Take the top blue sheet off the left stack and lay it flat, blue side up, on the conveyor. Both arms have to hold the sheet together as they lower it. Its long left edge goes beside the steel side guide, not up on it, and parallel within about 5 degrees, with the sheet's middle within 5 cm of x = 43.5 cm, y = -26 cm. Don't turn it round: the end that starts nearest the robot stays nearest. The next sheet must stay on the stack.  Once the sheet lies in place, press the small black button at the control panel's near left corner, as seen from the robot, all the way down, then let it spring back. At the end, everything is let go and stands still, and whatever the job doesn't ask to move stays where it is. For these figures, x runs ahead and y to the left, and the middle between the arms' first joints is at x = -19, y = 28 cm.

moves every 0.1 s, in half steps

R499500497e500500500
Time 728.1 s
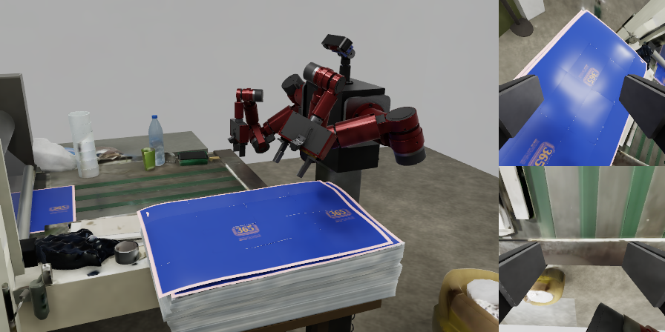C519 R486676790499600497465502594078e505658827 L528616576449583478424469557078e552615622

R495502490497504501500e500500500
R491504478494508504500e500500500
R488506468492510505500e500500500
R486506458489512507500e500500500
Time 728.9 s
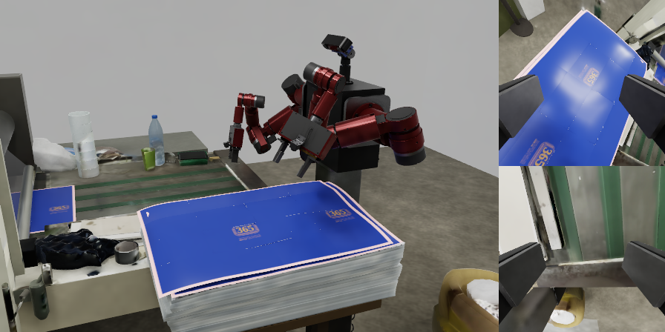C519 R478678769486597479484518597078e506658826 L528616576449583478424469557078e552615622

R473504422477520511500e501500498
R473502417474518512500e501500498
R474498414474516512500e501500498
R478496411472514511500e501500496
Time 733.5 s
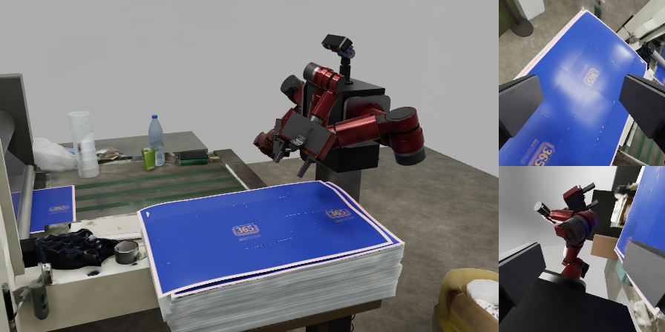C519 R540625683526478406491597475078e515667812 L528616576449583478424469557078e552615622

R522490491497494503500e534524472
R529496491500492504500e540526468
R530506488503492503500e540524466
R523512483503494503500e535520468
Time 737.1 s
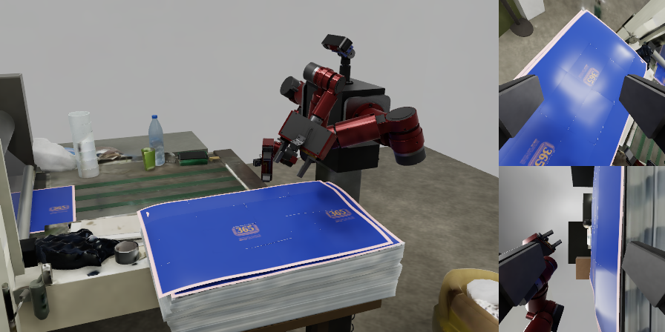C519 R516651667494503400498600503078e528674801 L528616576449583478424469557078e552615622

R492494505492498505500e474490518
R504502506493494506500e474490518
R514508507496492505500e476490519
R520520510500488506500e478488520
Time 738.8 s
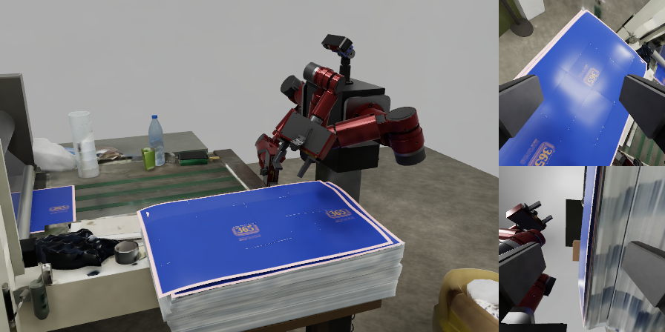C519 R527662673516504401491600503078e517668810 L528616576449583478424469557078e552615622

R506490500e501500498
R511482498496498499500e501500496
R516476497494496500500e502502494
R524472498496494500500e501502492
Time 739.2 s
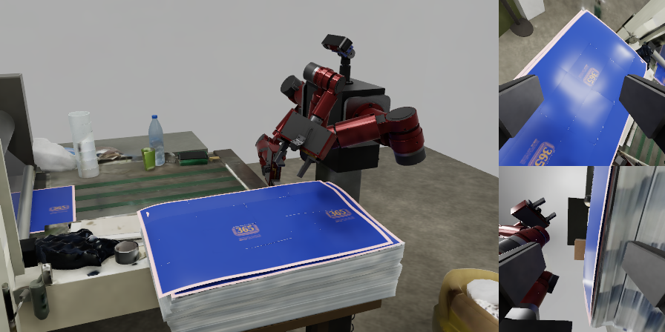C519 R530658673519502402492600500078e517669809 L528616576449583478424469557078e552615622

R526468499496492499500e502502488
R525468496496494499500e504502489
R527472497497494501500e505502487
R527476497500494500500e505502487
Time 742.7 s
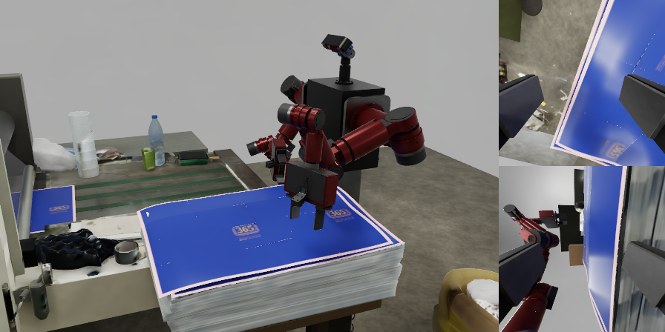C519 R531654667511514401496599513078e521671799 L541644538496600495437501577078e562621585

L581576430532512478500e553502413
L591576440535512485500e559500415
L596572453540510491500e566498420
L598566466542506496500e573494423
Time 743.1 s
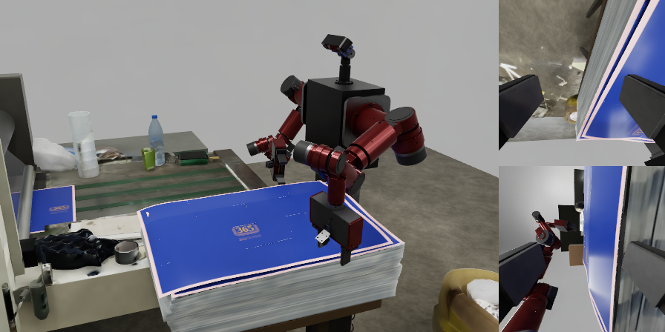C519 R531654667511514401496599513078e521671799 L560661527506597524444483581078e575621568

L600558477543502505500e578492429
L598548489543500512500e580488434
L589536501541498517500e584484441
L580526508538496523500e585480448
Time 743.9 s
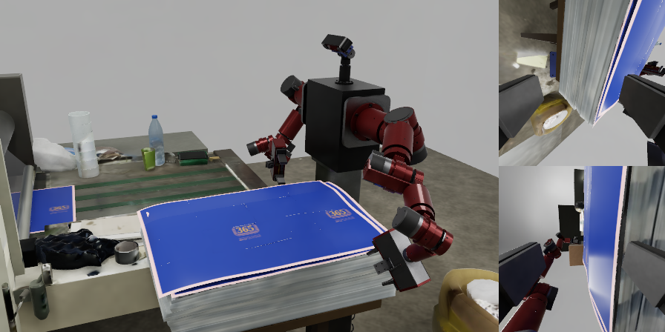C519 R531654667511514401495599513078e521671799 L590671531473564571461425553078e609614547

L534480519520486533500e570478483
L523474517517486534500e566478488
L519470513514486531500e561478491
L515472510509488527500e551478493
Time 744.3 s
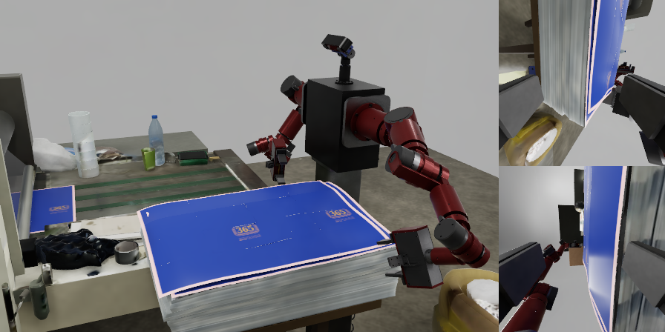C519 R531654667511514401495599513078e521671799 L594666535451546574478411540078e623609544

L514474507507490522500e542484496
L511476506506492517500e530492500
L508484503503494514500e522494499
L504492501502496507500e511496500
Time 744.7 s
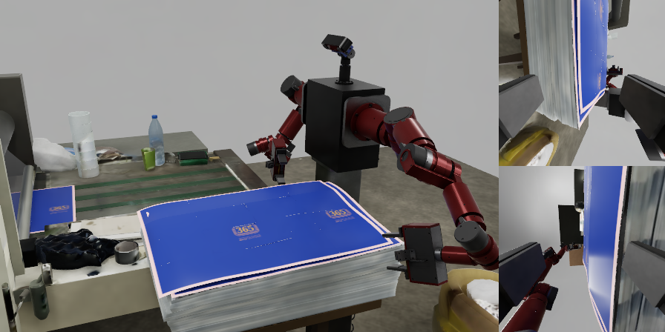C519 R531654667511514401495599513078e521671799 L596661536443537573486408536078e629606544

Le504498500
hold
hold
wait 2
L500502504502500501500e502500501
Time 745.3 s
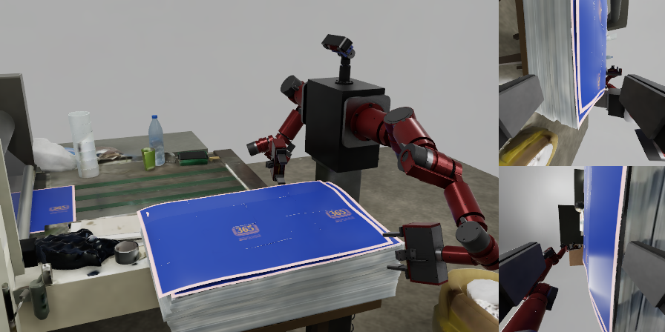C519 R531654667511514401495599513078e521671799 L596661536442536573487407535078e630606544

L498508516509498499500e510498502
L492514533513498499500e521492501
L485514548515502499500e526488503
L481508557515508501500e528490504
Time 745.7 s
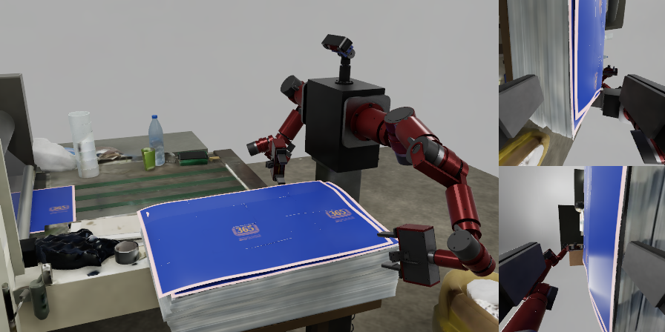C519 R531654667511514401495599513078e521671799 L594665545443529577486404526078e634604545

L477502557509512503500e528490504
L476496553505514504500e526488503
L480494542502512505500e522492504
L489494524499508504500e514494503
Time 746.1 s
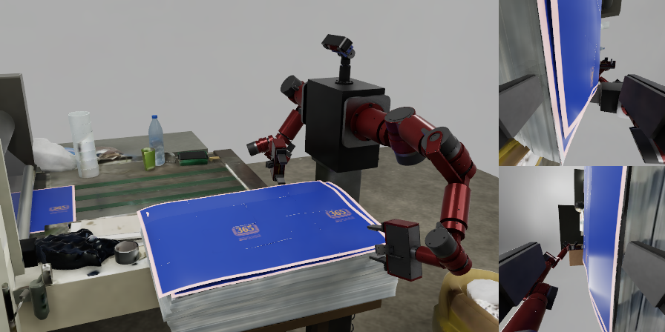C519 R531654667511514401495599513078e521671799 L590664555450525583490403524078e639603545

L497498508e506496500
hold
hold
hold
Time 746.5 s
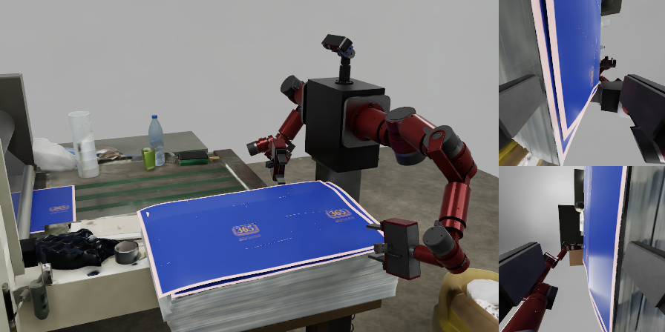C519 R531654667511514401495599513078e522670798 L589664556451526583491403525078e639602545

hold
R503500491
R507500481
R508500477
R508500477
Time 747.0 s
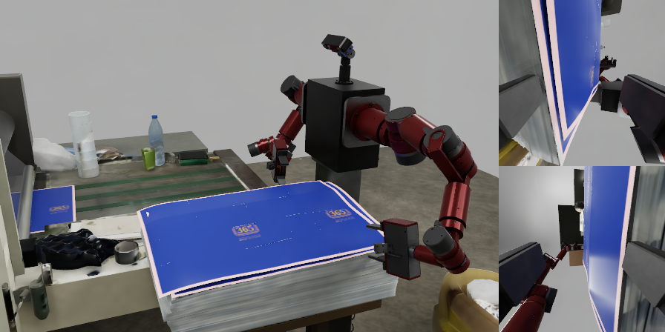C519 R532654664510514401495599513078e522670796 L589664556451526583491403525078e639602545

R510498478
R510498478 Le514508503
R510498478 Le514508503
R510498478
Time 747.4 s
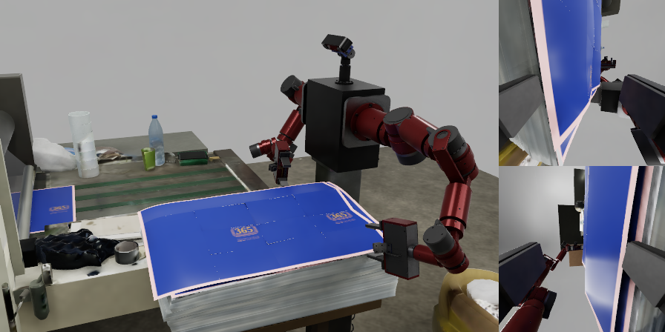C519 R534654659510514401495599513078e524670791 L588664555450525583492403525078e641603546

R509496476 L508504503
R509496476 L508506503
R507498488 L506510502
L504514501
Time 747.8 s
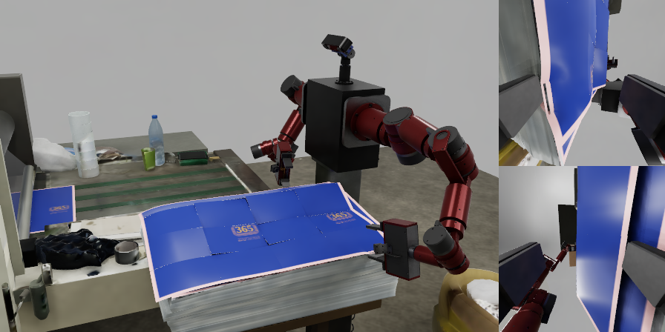C519 R535654655511514401495599513078e524669787 L589665556451526583491403525078e641603546

L502508501
hold
R496500511 L503502499
R492500523 L503502497
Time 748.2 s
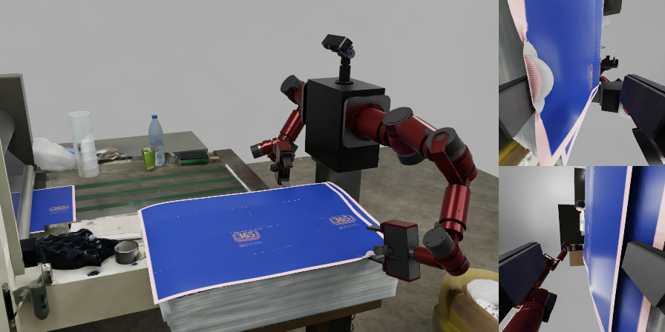C519 R535653656511513401496599513078e524669788 L589666556451526583491403525078e640604546

R490502526 L503502497
R493504525 L504500495
R494504523 L502500494
R494502517 L501502496
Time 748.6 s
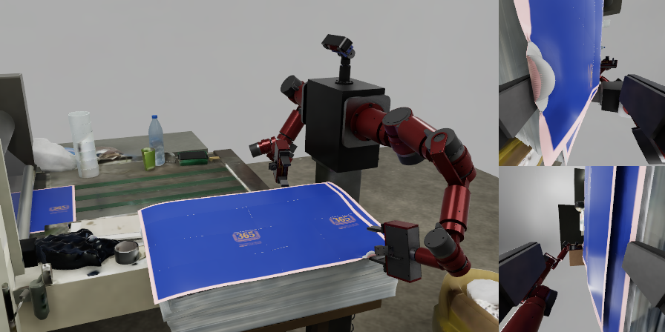C519 R534654662511513401496599513078e523670793 L590665554451526583491403525078e639605545

R497506514
R501510515
R501510513498498499500
R501510509
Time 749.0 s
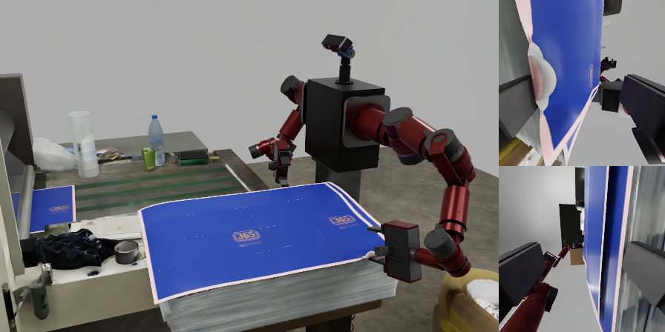C519 R534655664512512401496599512078e523671797 L590666554451526583491403525078e639605545

R499516504
R501512503
R501512503498500499500
R501510503
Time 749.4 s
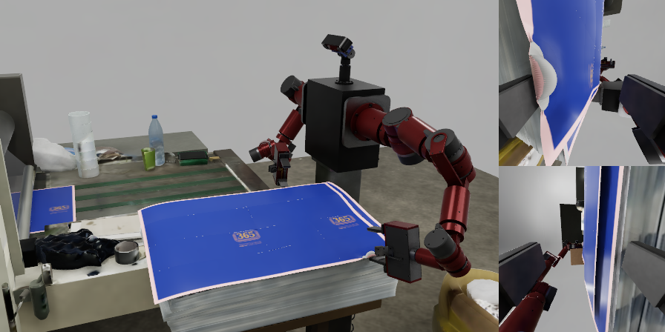C519 R534657665512511401496599511078e522671798 L590666554451526583491403525078e639605545

R501512503
R501506503
R500506500 Le508506501
R500506500 Le508506501
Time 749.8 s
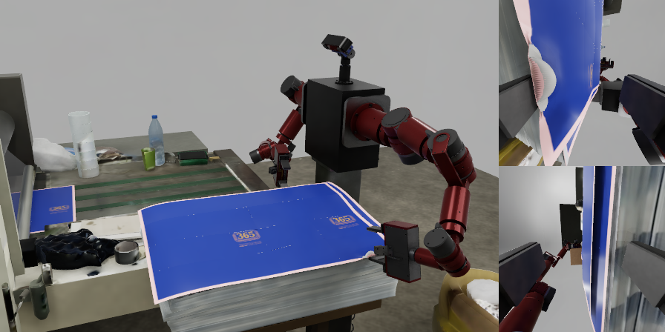C519 R534659665512511401496599511078e522671799 L589666554451526583491403525078e640605546

R500506500
R500506500
R499506502498500499500
R499506502
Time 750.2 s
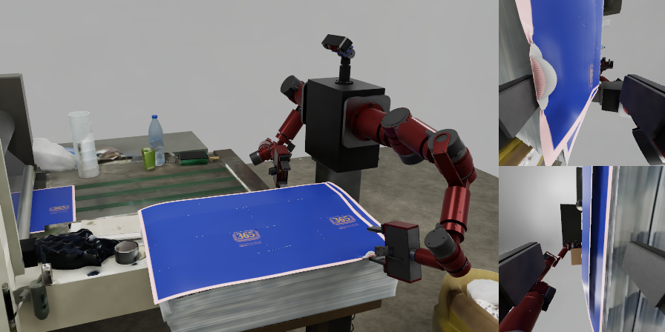C519 R534660665512510401497599510078e522671800 L590666554451526583491403525078e640605546

R500508500
R500506500
R500504500
R500504500
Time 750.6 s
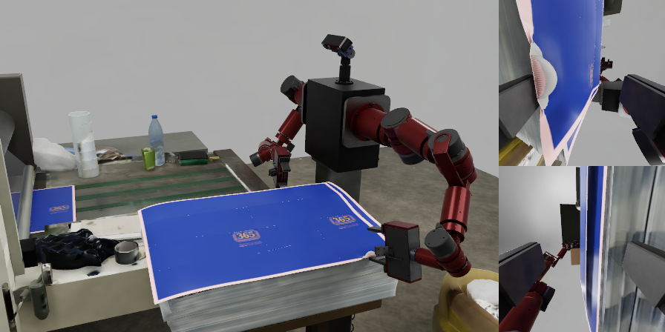C519 R534661665512510401497599510078e521670800 L590666554451526583491403525078e640605546

R500506500
R499506502
R499506502
hold
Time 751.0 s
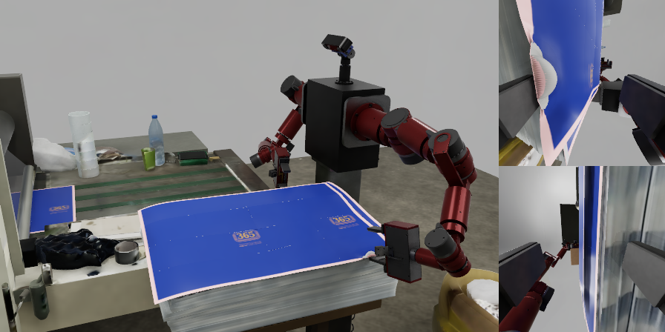C519 R534662665512510401497599510078e521670801 L590666554451526583491403525078e640605546

hold
hold
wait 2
L500500500500498500460
L500500500501498498460
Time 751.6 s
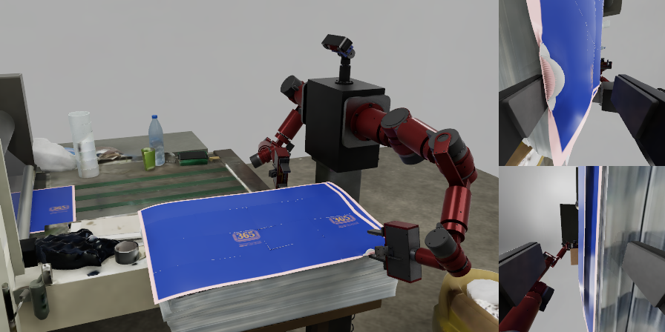C519 R534662666512510401497599510078e521670801 L590666554450526583490403524052e641605546

L502500501501500498460
L500500500500500500460
L498500499500500500472
L500500500502500501492
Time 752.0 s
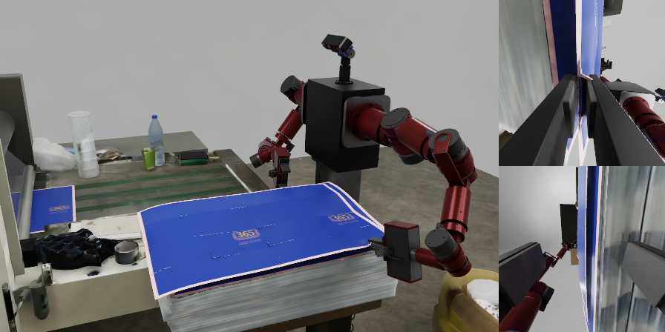C519 R534662666512510401497599510078e521670801 L590666554450526583490403524009e640605546

L500500500502500501492
L500500500500500500492
hold
hold
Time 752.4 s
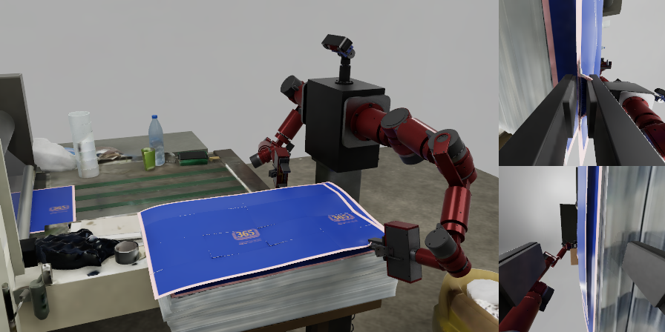C519 R534662666512510401497599510078e521670801 L590666554450525583490403524009e640606546

L497486501494500498492
L495474502489498496492
L494464500488498498492
L493462502488500498492
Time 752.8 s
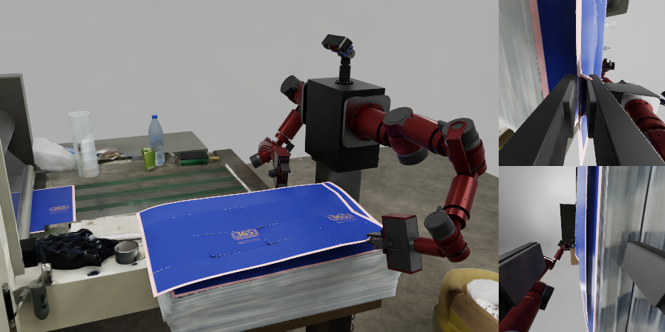C519 R534662666512510401497599510078e521670801 L589661555451533581487406531009e648599548

L488458504489498500492
L485456505491498501492
L483456506494498500492
L479454509
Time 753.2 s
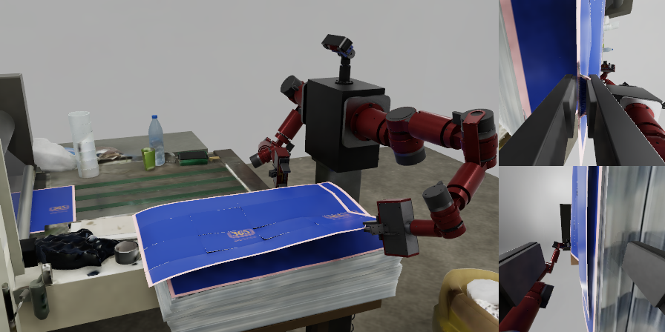C519 R534662666512510401497599510078e521670801 L585652557450538578485408536009e656595551

L478454513496498500492e515476510
L473456516e514472509
L480466518497498497492
L472462519
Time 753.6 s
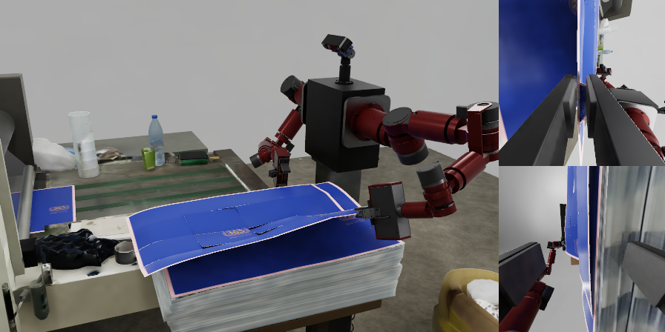C519 R534662666512510401497599510078e521670801 L579642560449540576485409538009e659592552

L472464519
L472468519497500501492
L472472519
L472474519e497484501
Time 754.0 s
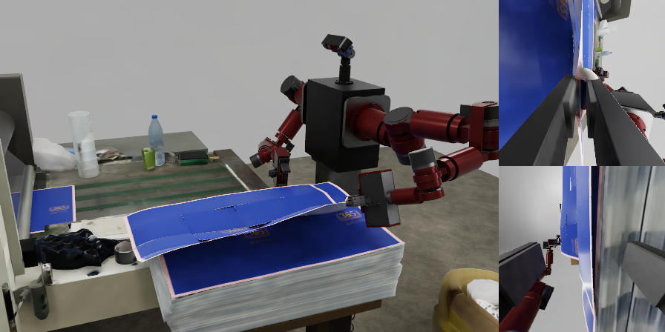C519 R534662666512510401497599510078e521670801 L572635564448540576486409539008e659591553

L474478518500498500492e496484500
L481488516
L488490510
L497498503
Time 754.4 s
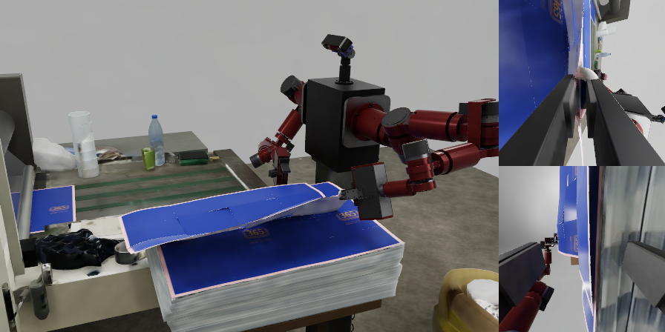C519 R534662666512510401497599510078e521670801 L568633567448541575485409539008e659589553

hold
hold
hold
L495500513e502498501
L487500536e507496505
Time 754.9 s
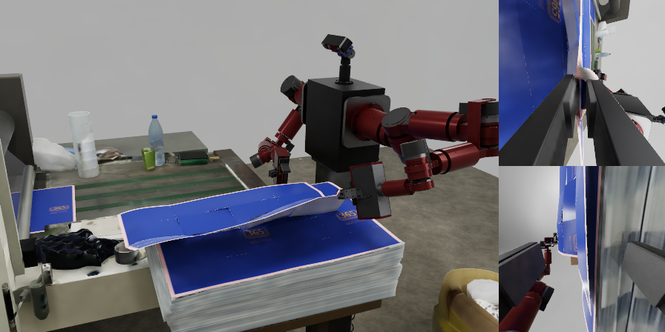C519 R534662666512510401497599510078e521670801 L567633570448541575485409539008e659589553

L488500538e509496505
L495500519e506498502
hold
hold
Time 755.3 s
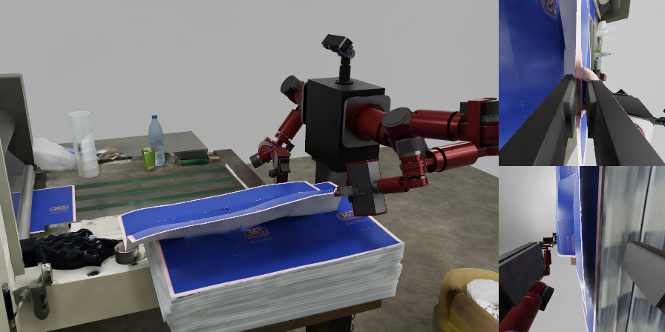C519 R534662666512510401497599510078e521670801 L566633573448541575485409539008e660589553

hold
hold
L501492498
L501484498
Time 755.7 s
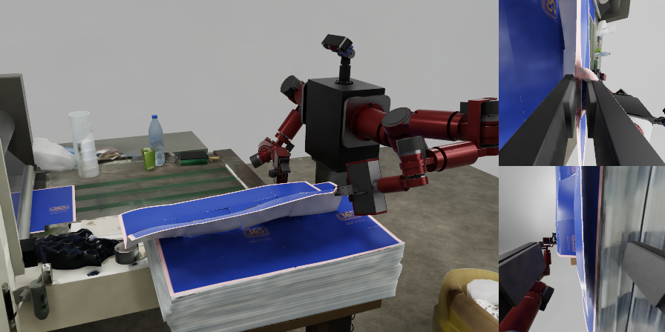C519 R534662666512510401497599510078e521670801 L566632573448541575485409539008e660589553

L501480498
L501476498497500501492
L501474498
L501476498
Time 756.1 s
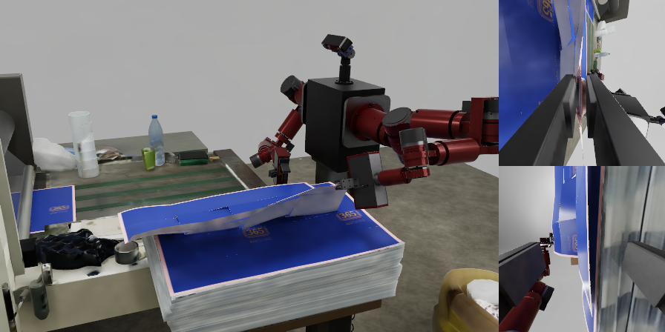C519 R534662666512510401497599510078e521670801 L566627573448541575485409539008e661588554

L501480498e499486502
L501482498e499484502
L501494496
hold
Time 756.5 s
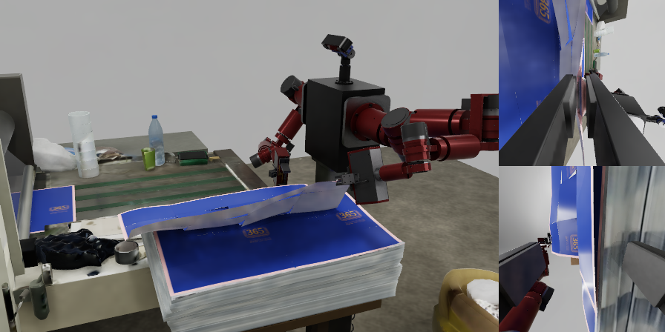C519 R534662666512510401497599510078e521670801 L566624572448541575485409540008e661586554

hold
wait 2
L499494502
L499488504
L498484506498500499492
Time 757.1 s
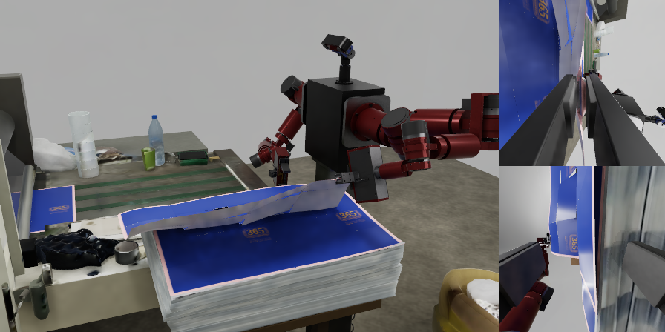C519 R534662666512510401497599510078e521670801 L566622573448541575485409540008e661586554

L496482505
L495480509496500499492
L493480512
L493480514496500500492
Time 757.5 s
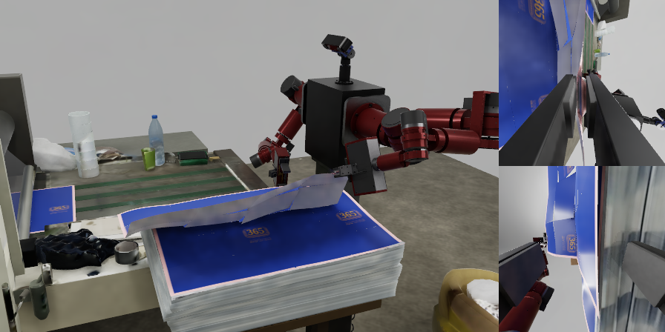C519 R534662666512510401497599510078e521670801 L565619575448543574484410541008e661586555

L492482516
L493486514498502499492
L493490514
L494494511498500499492
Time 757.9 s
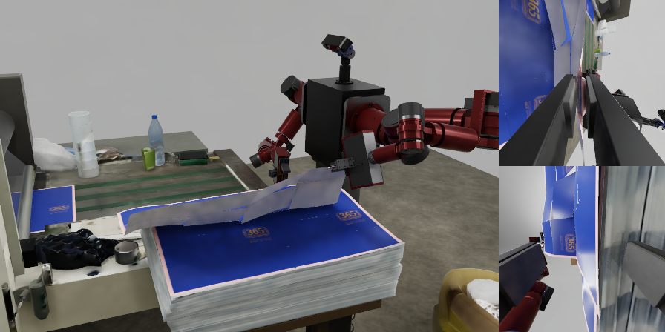C519 R534662666512510401497599510078e521670801 L563615578449545573483411543008e661585554

L498498506e499488502
L499498504
L499500502
L499498504
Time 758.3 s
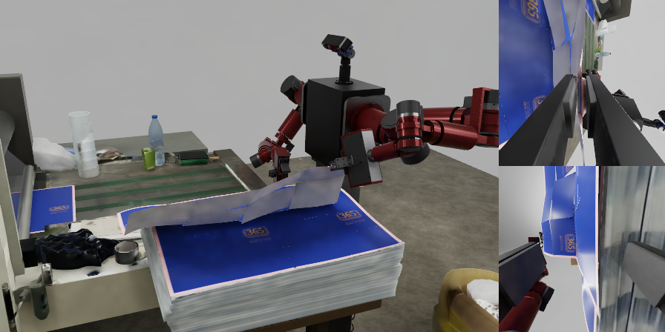C519 R534662666512510401497599510078e521670801 L563615579449546573483412543008e661584555

L499498504
L499498504498500499492
hold
hold
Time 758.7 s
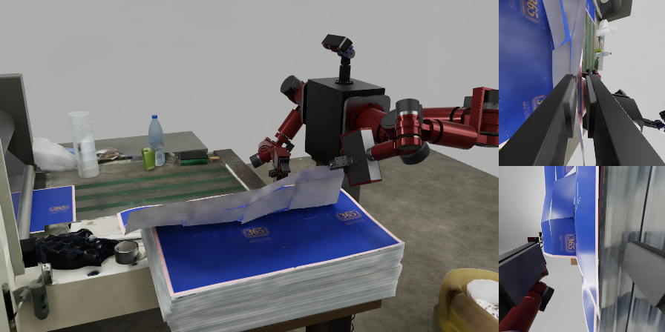C519 R534662666512510401497599510078e521670801 L563615580449546573483412544008e661584555

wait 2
R510498495
R520494492498502499500
R517488494
R514488497
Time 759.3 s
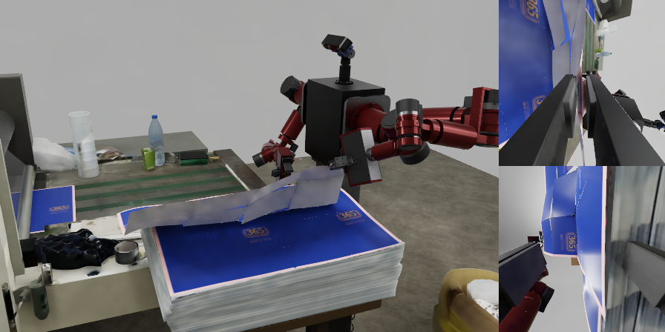C519 R537661665511510401497599510078e525673799 L563615580449546573483412544008e661584555

R510484497
R507480498
R504476500
R504476500
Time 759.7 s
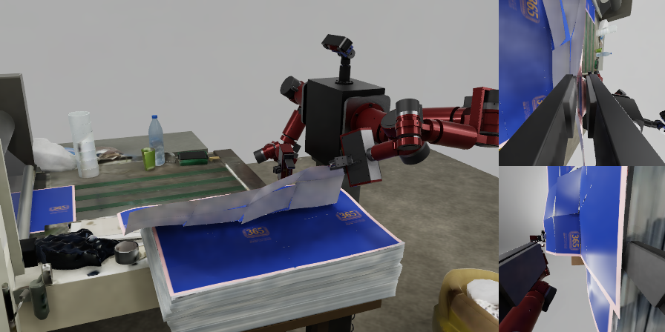C519 R538657664511510401497599510078e529674797 L563615580449546573483412544008e661584555

R503476499
R503478499500500500500
R504480495502500501500
R503480491
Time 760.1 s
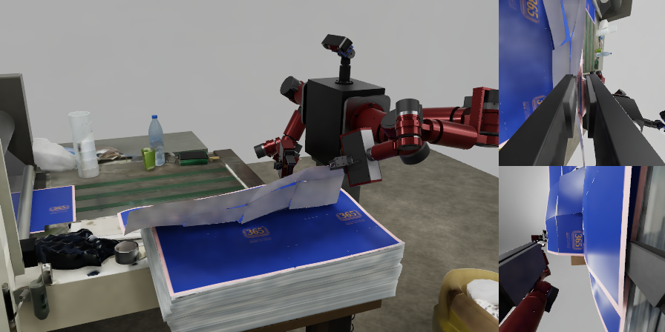C519 R539653664511511401496599511078e530674794 L563615580449546573483412544008e661584555

R503486492
R502494494
R501498496
R501498496
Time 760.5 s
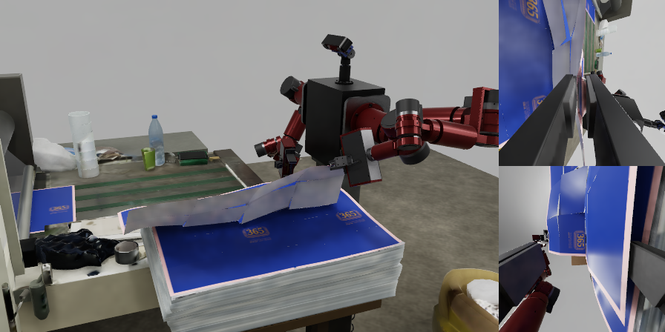C519 R539652662511511401496599511078e531674793 L563615580449546573483412544008e661584555

R502498494
R502498494
R501498496
R501498496
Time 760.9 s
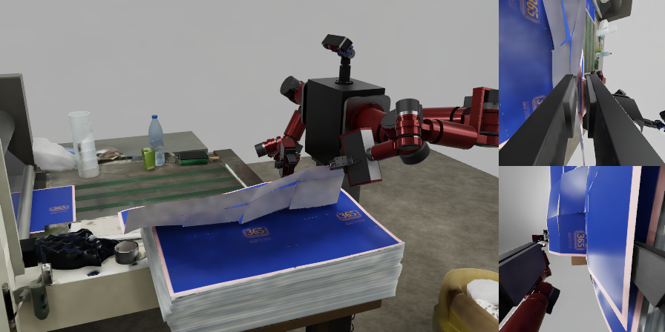C519 R540651662511511401496599511078e531673792 L563615580449546573483412544008e661584555

R501498496
hold
hold
hold
hold
